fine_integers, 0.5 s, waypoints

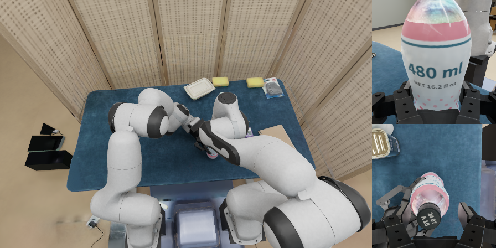R 309 -148 215, -3 0 -100, -100 7 3, 60. L 317 -138 90, -73 -64 -25, -66 75 0, 51. Camera -143 17 1159, 51 -1 -86, -7 -100 -3
30898,-14844,21480,21264,-22894,-293,5981,31739,-13798,8963,6485,-17402,5050,5114

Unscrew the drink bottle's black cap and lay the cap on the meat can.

31551,-14597,21097,21474,-22898,-111,0,31673,-13997,8564,6463,-17483,4994,1092
